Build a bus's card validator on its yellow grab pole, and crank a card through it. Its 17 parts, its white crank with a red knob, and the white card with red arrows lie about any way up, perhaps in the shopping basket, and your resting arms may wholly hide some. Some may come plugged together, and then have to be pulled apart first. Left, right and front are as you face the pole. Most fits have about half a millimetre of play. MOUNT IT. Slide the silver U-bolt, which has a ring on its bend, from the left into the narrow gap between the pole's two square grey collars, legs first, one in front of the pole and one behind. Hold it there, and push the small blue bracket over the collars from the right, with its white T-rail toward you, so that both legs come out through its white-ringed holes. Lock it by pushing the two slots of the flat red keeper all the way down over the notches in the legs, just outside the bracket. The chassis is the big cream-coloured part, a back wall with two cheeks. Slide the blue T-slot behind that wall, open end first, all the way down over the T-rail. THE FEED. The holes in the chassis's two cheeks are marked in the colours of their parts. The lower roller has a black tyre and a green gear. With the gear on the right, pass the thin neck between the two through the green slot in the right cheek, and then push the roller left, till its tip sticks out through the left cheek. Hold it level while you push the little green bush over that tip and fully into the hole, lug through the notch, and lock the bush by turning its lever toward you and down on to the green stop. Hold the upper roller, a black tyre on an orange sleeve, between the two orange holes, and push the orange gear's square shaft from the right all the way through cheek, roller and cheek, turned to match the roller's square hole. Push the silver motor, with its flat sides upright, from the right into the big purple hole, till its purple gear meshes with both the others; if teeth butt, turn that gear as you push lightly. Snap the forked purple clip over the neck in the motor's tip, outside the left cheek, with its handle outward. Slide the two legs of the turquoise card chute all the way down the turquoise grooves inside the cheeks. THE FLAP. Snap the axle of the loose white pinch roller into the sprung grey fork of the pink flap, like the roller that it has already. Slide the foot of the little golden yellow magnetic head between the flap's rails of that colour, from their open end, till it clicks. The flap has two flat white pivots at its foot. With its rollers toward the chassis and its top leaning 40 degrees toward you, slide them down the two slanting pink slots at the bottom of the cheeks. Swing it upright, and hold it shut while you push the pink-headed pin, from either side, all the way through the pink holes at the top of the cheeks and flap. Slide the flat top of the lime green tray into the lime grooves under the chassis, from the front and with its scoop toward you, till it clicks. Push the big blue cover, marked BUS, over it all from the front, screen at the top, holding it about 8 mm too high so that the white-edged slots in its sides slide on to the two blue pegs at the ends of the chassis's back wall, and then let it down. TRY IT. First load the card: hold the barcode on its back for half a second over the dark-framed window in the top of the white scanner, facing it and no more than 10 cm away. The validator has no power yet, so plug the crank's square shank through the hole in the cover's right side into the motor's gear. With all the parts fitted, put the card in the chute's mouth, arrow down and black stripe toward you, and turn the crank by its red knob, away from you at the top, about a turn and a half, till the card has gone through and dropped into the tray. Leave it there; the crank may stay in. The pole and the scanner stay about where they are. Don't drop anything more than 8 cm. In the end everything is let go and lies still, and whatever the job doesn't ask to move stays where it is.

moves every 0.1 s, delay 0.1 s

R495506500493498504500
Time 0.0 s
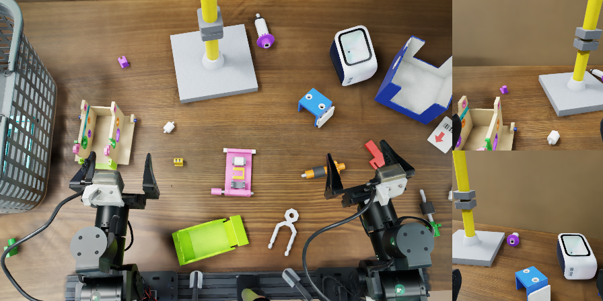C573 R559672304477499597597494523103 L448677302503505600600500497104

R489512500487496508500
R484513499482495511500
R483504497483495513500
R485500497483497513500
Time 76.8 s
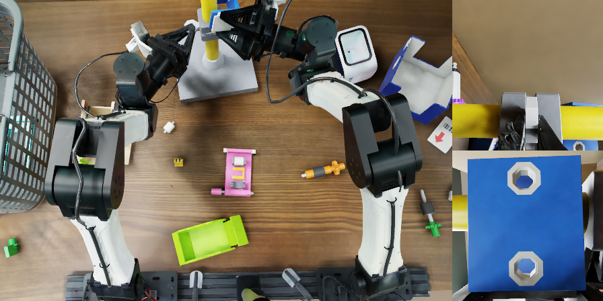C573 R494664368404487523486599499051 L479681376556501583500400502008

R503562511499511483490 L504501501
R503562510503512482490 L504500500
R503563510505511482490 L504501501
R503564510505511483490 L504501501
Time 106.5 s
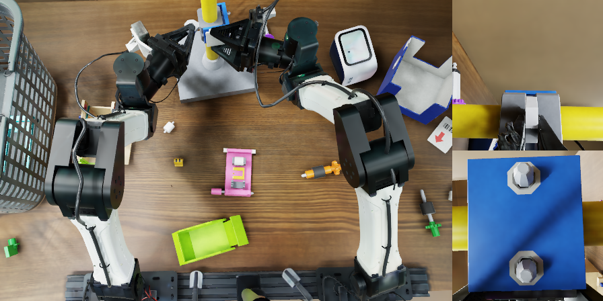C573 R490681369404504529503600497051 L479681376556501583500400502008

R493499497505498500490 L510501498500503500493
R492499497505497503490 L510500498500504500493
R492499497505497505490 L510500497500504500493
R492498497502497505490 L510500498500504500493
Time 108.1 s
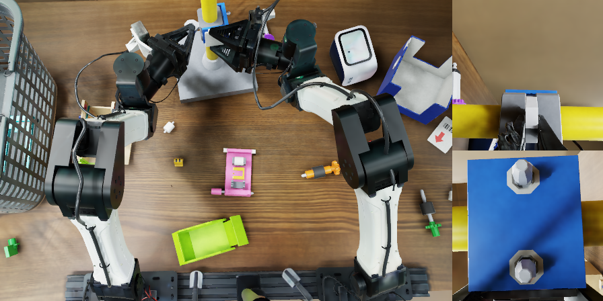C573 R489681369405502530501600497051 L479681376556501583500400502008

R490497497501496501490 L510500498500503500493
R490497497501496501490 L510500498500503500493
R490497496501496501490 L510500498500503500493
R490497496501496501490 L510500498500504500493
R490497496501496501490 L510500497500504500493
R490497496501496501490 L510500497500504500493
R490497496501496501490 L510500498500503500493
R490497497501496501490 L510500498500503500493
R490497496501496501490 L510500498500503500493
R490497497501496501490 L510500498500504500493
R490497496501496501490 L510500497500504500493
R490497496501496501490 L510501497500504500493
R495497497499497500490 L510500498500503500493
R500497498496498499490 L510500498500503500493
R498497497497498498490 L510500498500503500493
R495497496499498496490 L510500498500504500493
R495498496502498498490 L510501497500504500493
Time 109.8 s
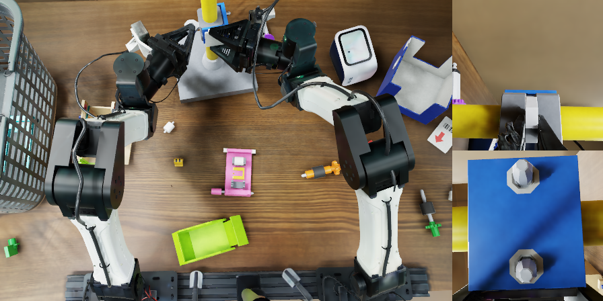C573 R489681369405505531504600497051 L479681376556501583500400502008

R495499496505498500490 L510500497500504500493
R496500496504497503490 L510500498500503500493
R498500496504496505490 L510500498500503500493
R498498496501494505490 L510500498500503500493
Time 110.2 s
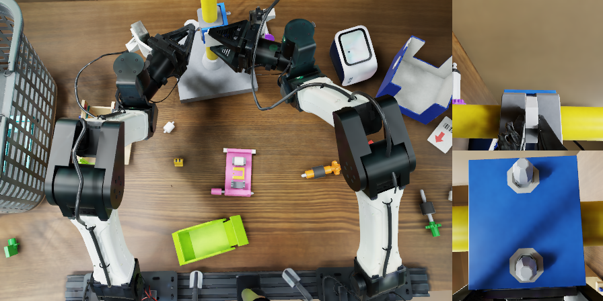C573 R489681369406503533502600497051 L479681376556501583500400502008

R497497496498493504490 L510500498500504500493
R496497496497494501490 L510500497500504500493
R494497495495494499490 L510500497500504500493
R493497495497495497490 L510500498500503500493
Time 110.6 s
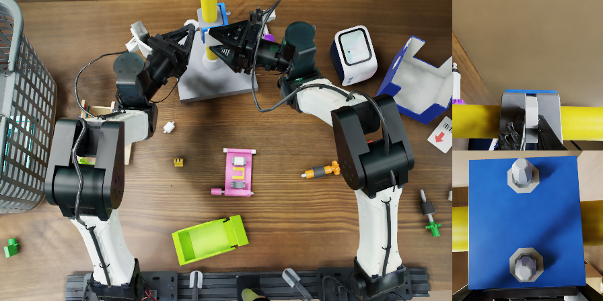C573 R489681369405502532501600496051 L479681376556501583500400502008

R493497495499496496490 L510500498500503500493
R493498496502496498490 L510500498500503500493
R493499496505496501490 L510500498500504500493
R494499496503495503490 L510501497500504500493
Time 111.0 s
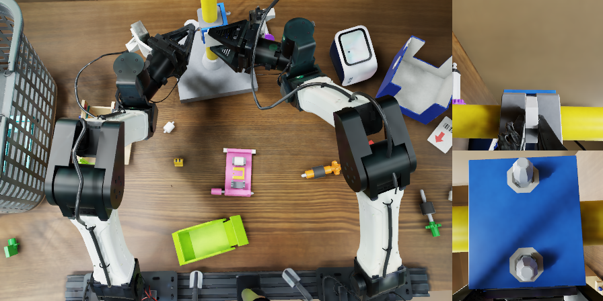C573 R489681369406506532505600497051 L479681376556501583500400502008

R495499496503495504490 L510500497500504500493
R494498496501495503490 L510500498500503500493
R492498495500494502490 L510500498500503500493
R492498495500495501490 L510500498500503500493
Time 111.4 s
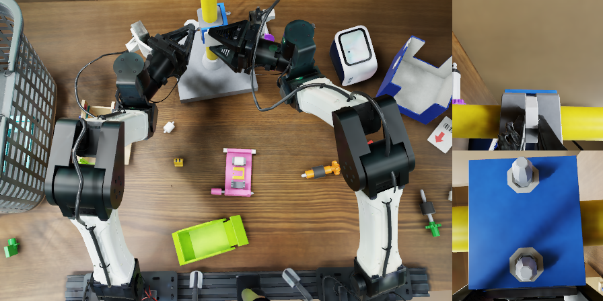C573 R489681369405504532503600496051 L479681376556501583500400502008

R492498495501495501490 L510500498500504500493
R492498495501495501490 L510500497500504500493
R492498495501495501490 L510500497500504500493
R492498495501495501490 L510500498500503500493
R492498495501495501490 L510500498500503500493
R492498495501495501490 L510500498500503500493
R492498495501495501490 L510500498500504500493
R492498495501495501490 L510500497500504500493
R492498495501495501490 L510500497500504500493
R492498495501495501490 L510501498500503500493
R492498495501495501490 L510500498500503500493
R492498495501495501490 L510500498500503500493
R492498495501495501490 L510501497500504500493
R492498495501495501490 L510500497500504500493
R495498496498496500490 L510500497500504500493
R498497497496498500490 L510501498500503500493
R496498497499498498490 L510500498500503500493
R494499496501498497490 L510500498500503500493
R495499496504497500490 L510500497500504500493
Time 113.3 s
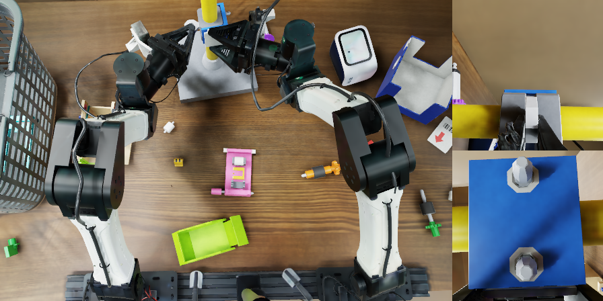C573 R489681369406505533504600496051 L479681376556501583500400502008

R496500496505496503490 L510500497500504500493
R496499496501496505490 L510500497500504500493
R496497496498494505490 L510501498500503500493
R494497496496495501490 L510500498500503500493
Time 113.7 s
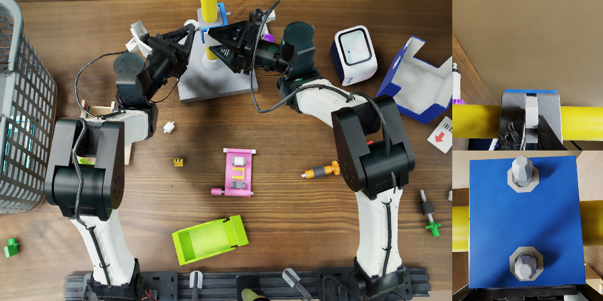C573 R489681369406503534502600496051 L479681376556501583500400502008

R493497495495495498490 L510501498500503500493
R492497495498496497490 L510500497500504500493
R492497495502497497490 L510501497500504500493
R493498496503496501490 L510501497500504500493
